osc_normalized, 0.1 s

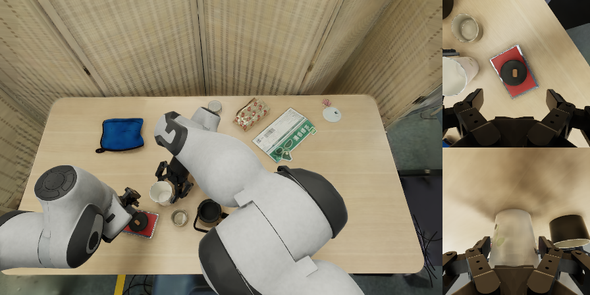R 422 163 47, -58 51 -64, -68 -73 2, 65. L 332 260 152, 0 0 -100, -73 68 0, 85. Camera 189 -24 895, 43 -1 -90, -5 -100 -1

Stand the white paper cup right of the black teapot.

[0.000, 0.000, 0.000, 0.000, 0.000, 0.000, -0.54, 0.000, 0.000, 0.000, 0.000, 0.000, 0.000, -1.00]
